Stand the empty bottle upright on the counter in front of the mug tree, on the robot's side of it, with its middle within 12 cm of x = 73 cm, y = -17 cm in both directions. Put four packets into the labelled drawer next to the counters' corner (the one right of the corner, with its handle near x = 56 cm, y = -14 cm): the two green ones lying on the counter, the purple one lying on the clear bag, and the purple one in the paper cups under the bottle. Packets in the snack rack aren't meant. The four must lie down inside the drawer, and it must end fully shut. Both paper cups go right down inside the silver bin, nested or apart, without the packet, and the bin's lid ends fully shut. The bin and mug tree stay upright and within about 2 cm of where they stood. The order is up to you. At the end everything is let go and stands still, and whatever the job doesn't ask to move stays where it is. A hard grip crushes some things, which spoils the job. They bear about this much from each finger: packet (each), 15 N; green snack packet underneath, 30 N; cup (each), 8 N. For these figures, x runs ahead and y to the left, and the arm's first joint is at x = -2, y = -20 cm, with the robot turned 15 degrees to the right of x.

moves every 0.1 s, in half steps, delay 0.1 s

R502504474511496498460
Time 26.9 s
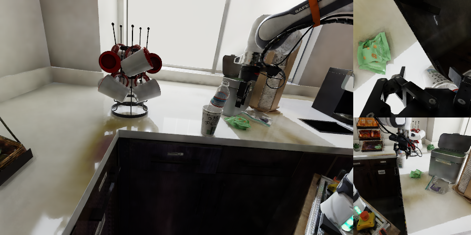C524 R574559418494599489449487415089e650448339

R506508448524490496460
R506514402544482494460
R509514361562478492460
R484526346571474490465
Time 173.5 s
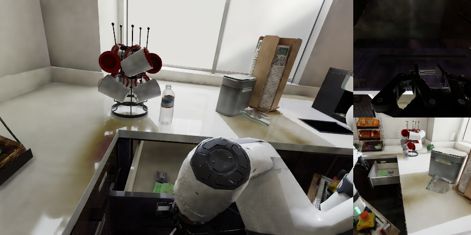C524 R514612327498590543400500497041e605477291

R502494595
R504496609
R505494635
R503494658
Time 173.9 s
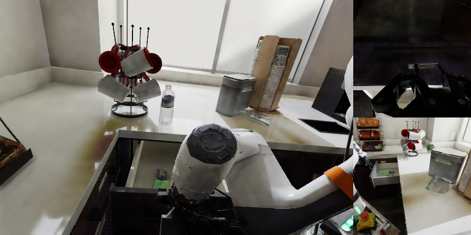C524 R514612338498591542400499497041e602476296

R502494670
R502494673
R502494670
R502496663
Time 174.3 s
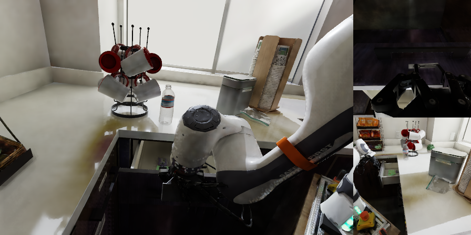C524 R513612361498591542400499498041e596476304

R502498656
R500500653
R499502634502496496500
R497502616502496496500
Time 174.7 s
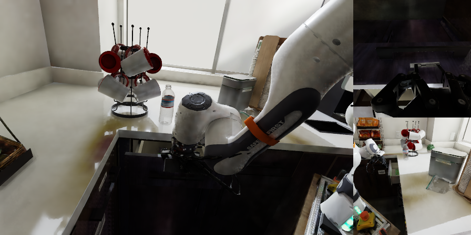C524 R513611383498591542400499498041e591476313

R497504592502494496500
R495506571502494496500
R495508559503494498500
R494508555503494498500
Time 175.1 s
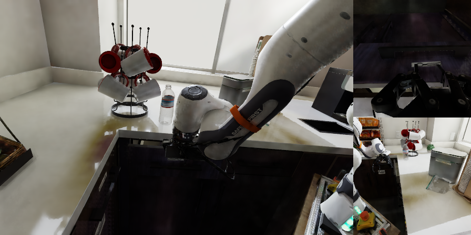C524 R513611394498591541400499499041e589476320

R492508556505494497500
R493508561505494497500
R493508553505494497500
R493508543505494497500
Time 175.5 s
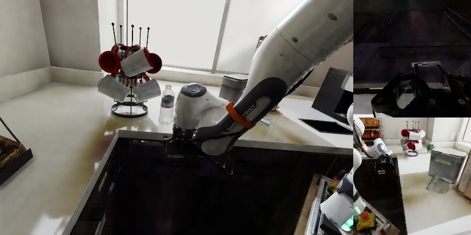C524 R513611398498591541400499499041e588477322

R493508532505494497500
R494508523505494497500
R494508519503494498500
R495508518503494498500
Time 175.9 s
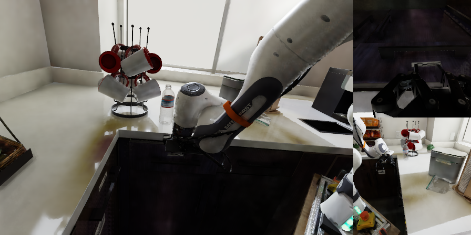C524 R513611400499591541400499498041e587477323

R495508518503494498500
R496506515
R498504511
R500502507
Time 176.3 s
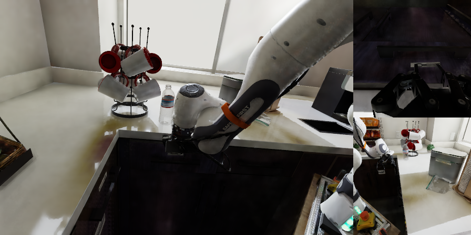C524 R512611401498591542400500496041e586478323

R500502507
R500500507
R500500507
R502500506
R502500506
R502500506
R502500506
R502500506
R502500506
R503500486
R504500466
R503480437497502499540
R505460412493502500540
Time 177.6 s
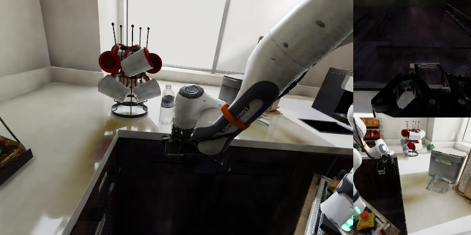C524 R512612401498590543400500494043e587478322

R510418401483504500540
R522386400472506498537
R529360405463508499528
R536350410457508498519
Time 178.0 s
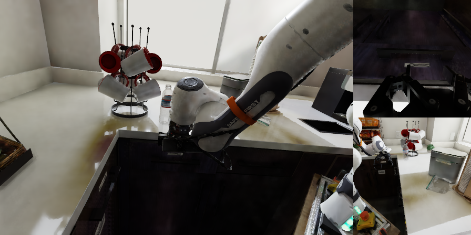C524 R508600392497592539400500494079e593472321

R538368418461504495510
R539392425465502495500
R535432437475500495500
R533466449484498494500
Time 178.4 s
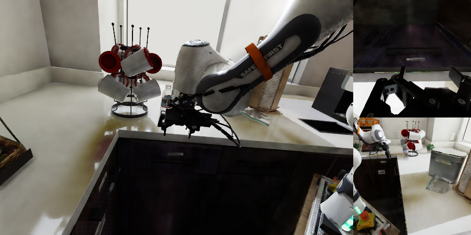C524 R509582387497597525400498497089e604462327

R529490458491498494500
R530502463494498492500
R530504463495498493500
R528504464495498493500
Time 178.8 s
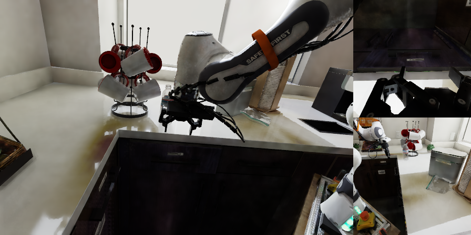C524 R510581385497597523400498496089e607459329

R525500469495500496500
R517496479
R510492490
R506492498
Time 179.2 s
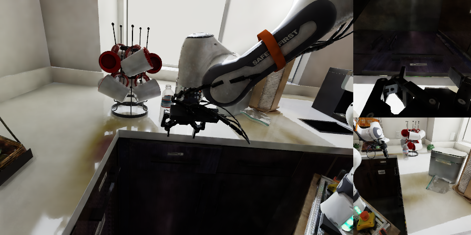C524 R513582381499598521400500494089e609459329

R503496501
hold
R497502499
R496504501
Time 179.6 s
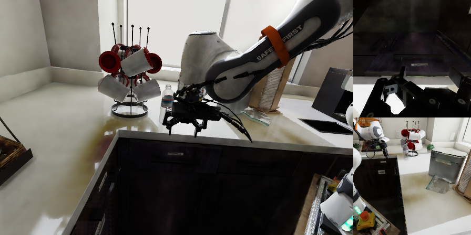C524 R514581381499598520400500496089e610458330

R494504502
R495504503
R496504505
R496504505
R496504505
R496504505
R496502505
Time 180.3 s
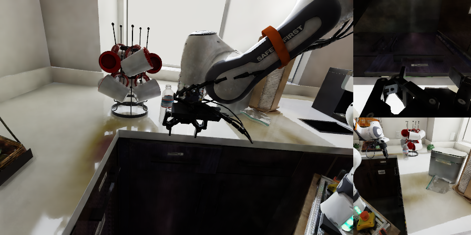C524 R514581381499598520400500496089e610458330

R495500503
R495500503
R494498502
R494498502
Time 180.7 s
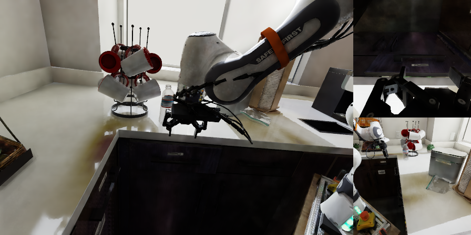C524 R514581381499598521400500496089e610458330

R496498501
hold
hold
hold
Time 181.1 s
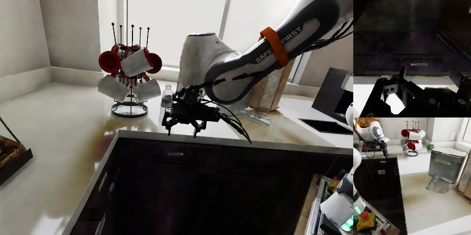C524 R513581381499598521400500496089e610458329

hold
hold
hold
hold
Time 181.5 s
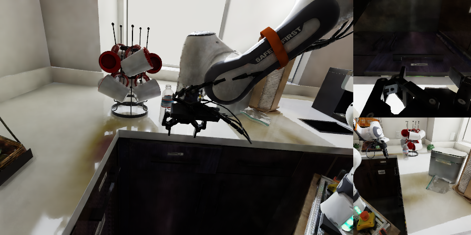C524 R513581381499598521400500496089e610458329

hold
hold
hold
hold
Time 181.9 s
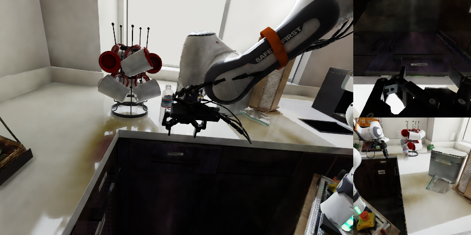C524 R513581381499598521400500496089e610458329

hold
hold
hold
hold
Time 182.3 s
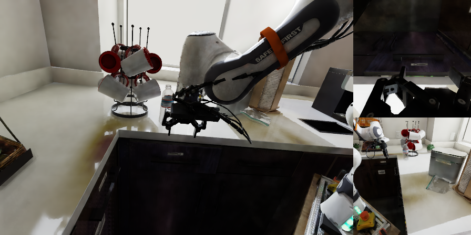C524 R513581381499598521400500496089e610458329

done
